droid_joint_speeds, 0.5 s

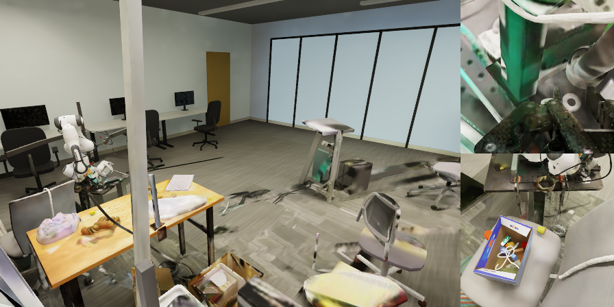R joints 26 17 9 -164 76 141 -1, 111 221 -120, -51 45 -73, 66 75 0, 33. Camera 2013 1873 1003, -93 -17 -34, -18 98 0

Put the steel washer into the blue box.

[-0.01, -0.04, -0.01, -0.02, -0.04, -0.03, 0.04, 1.00]
